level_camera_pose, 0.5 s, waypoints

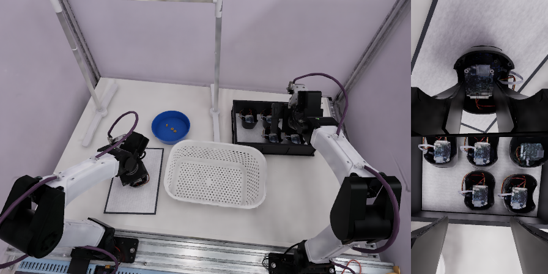R 302 707 535, -2 69 72, 100 0 3, 78. L -230 829 388, -20 90 39, 88 -1 48, 35. Camera 874, 2 83 56, 100 -3 0
R575677384498569572600500503078 L442707347480590539588499548035

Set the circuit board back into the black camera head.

R575677384498569572600500503077 L443706350480590539588500547023
